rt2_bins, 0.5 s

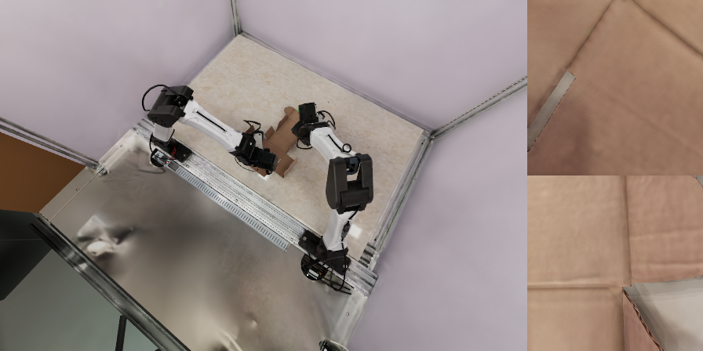R 383 -62 37, 42 23 -88, -10 -95 -30, 35. L 195 20 17, 49 -2 -87, 48 -83 29, 0. Camera -81 -171 819, 24 17 -96, 57 -82 0

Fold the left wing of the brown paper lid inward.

0 129 135 125 85 131 128 217 128 128 126 128 128 128 255
